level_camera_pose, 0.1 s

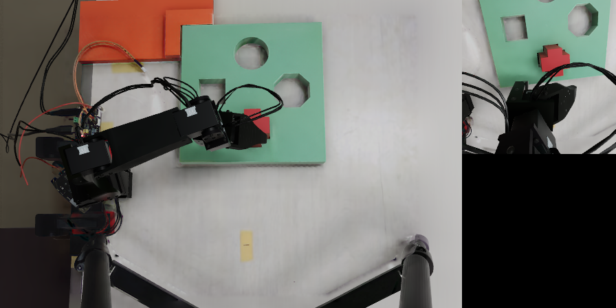R -31 465 90, 8 100 2, 99 -7 -11, 49. Camera 542, -6 99 15, 100 6 0
R492616272508600502599493489049

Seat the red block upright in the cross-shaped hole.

R491616270509600503598491485053
